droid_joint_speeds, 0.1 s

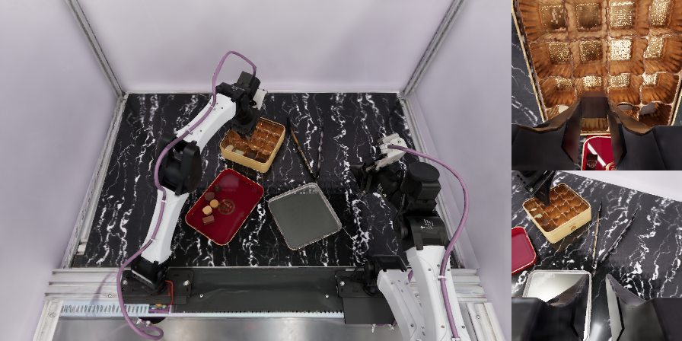R joints -1 32 37 -20 -25 -6, 248 -238 247, 88 41 -25, 43 -90 0, 22. L joints -27 138 130 -58 0 -2, 474 62 88, 36 -18 -92, -43 -90 1, 28. Camera -186 22 938, 52 0 -86, 1 -100 0

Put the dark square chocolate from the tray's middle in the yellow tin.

[0.00, 0.00, 0.00, 0.00, 0.00, 0.00, 0.75, 0.00, -0.04, -0.08, 0.04, -0.02, -0.02, 0.76]
